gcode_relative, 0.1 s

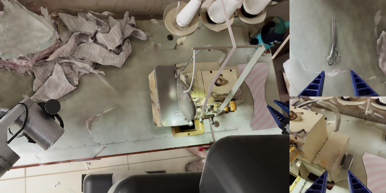R 261 -403 220, 73 44 -52, 51 -86 -2, 32. L 231 351 48, 11 17 -98, 97 -25 7, 41. Camera 142 196 1012, 18 -20 -96, -3 -98 20

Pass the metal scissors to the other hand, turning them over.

T1 G91 G1 X0.0 Y0.0 Z0.0 A0.0 B0.0 C0.0 S30.7
T2 G91 G1 X0.0 Y1.2 Z-2.5 A0.0 B0.3 C0.0 S46.2
